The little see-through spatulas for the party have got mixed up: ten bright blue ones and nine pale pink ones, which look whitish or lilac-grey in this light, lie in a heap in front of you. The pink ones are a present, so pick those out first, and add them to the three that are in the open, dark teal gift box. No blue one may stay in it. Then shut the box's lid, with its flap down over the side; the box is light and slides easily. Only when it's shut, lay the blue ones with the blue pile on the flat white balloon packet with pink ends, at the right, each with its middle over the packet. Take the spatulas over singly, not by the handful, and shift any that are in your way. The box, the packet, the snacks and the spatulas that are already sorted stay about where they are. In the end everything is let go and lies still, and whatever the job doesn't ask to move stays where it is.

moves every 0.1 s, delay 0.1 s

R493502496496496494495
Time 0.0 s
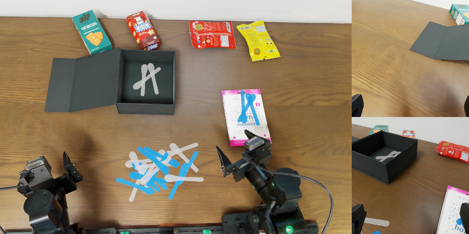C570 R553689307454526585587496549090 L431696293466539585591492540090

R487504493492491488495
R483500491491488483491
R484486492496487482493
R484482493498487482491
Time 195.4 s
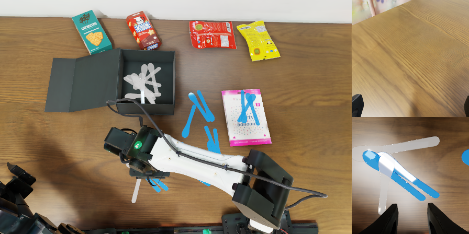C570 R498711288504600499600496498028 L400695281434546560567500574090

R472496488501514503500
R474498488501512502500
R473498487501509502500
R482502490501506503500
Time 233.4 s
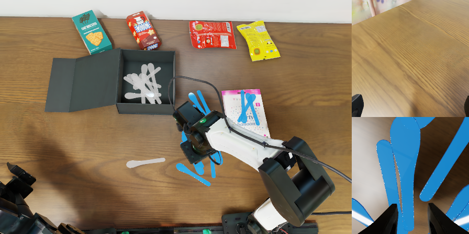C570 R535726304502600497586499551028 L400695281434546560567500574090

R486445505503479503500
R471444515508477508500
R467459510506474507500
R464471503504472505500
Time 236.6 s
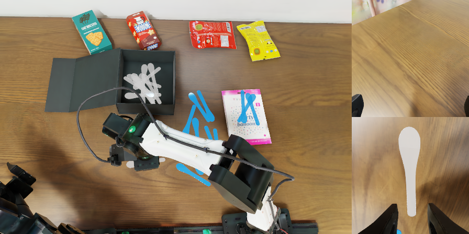C570 R496719299504600499486502599028 L400695281434546560567500574090

R496494497
R498494499
R498494500
R499496500
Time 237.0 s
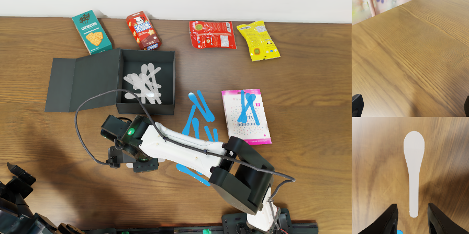C570 R495718298503600499485501599028 L400695281434546560567500574090

hold
hold
hold
R500513500
R500526499
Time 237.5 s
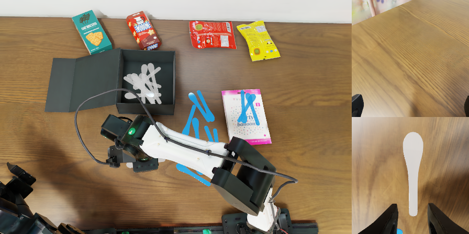C570 R494718298501600500485500599028 L400695281434546560567500574090

R502534498
R505536496498500497500
R506534496497500495500
R508532495496500494500
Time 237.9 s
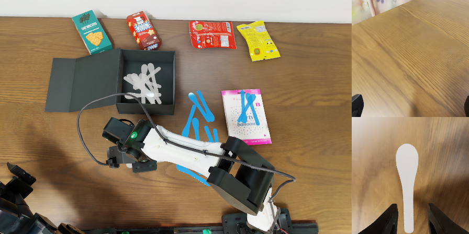C570 R493723299497600502485498599028 L400695281434546560567500574090

R507525496497500495500
R506519496497500496500
R506517497497500496500
R505516497497500496500
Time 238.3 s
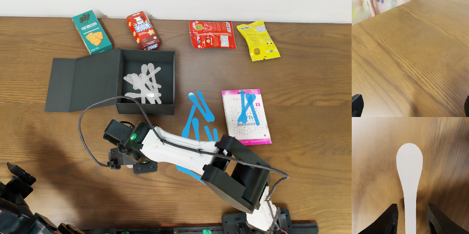C570 R493726299499600501485498599028 L400695281434546560567500574090

R505516497497500496500
R505517497497500496500
R504513497498500497472
R502507498499500499472
R503507498499500498491
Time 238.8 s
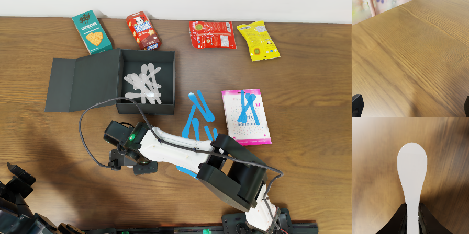C570 R494729298501600500484500599011 L400695281434546560567500574090

R504507498499500498491
R502496499499500498491
R501485499
R499462500
R492441504
R485425508503500507491
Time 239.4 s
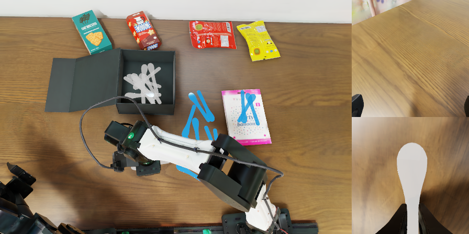C570 R498725296509600496485505599011 L400695281434546560567500574090

R482415509505500509491
R484435508505500509491
R486460507504500509491
R493480504503500506491
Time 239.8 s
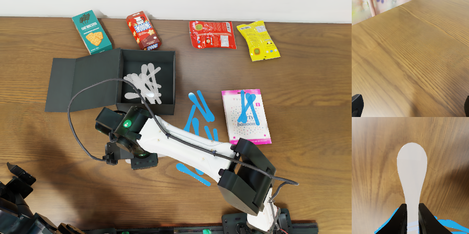C570 R495707298506600497485503599011 L400695281434546560567500574090

R495485502502500504491
R495485502502500504491
R495485502502500504491
R495485503502500504491
R495487502502500504491
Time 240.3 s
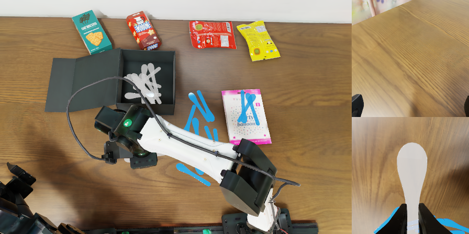C570 R494705298505600498484503599011 L400695281434546560567500574090

R497491501
R499497500
hold
hold
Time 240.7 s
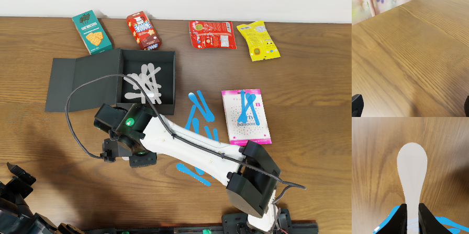C570 R493702299502600500484500599011 L400695281434546560567500574090

hold
R500496512500503501491
R500492524501506502491
R499493536503509504491
R502501543503511503491
R504509544502511502491
